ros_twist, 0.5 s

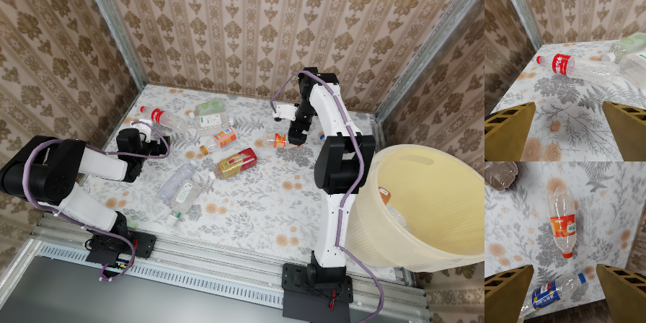R 471 -191 129, 18 9 -98, 98 -5 18, 89. L 377 348 73, 88 19 -43, 17 -98 -10, 94. Camera -92 -100 751, 53 10 -84, 19 -98 0

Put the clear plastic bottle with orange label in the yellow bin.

right_twist: {linear: {x: 0.007, y: 0.006, z: -0.008}, angular: {x: 0.00, y: 0.01, z: 0.05}}
right_gripper: {position: 0.089}
left_twist: {linear: {x: 0.000, y: 0.000, z: 0.000}, angular: {x: 0.00, y: 0.00, z: 0.00}}
left_gripper: {position: 0.094}
